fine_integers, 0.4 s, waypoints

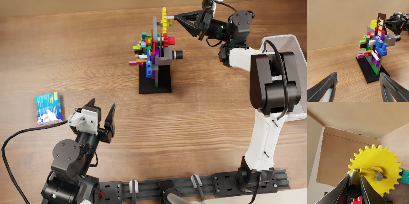R 506 -81 231, 38 92 9, 24 -1 -97, 15. L 217 170 243, 93 -34 -14, -34 -94 0, 57. Camera -41 47 891, 37 -2 -93, -8 -100 -1
50633,-8096,23088,-14988,1214,-4961,1512,21659,17047,24315,21780,-3777,18987,5682

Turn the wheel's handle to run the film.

53058,-8352,22554,-14883,1267,-5334,962,21591,17061,24381,21803,-3755,18960,5748
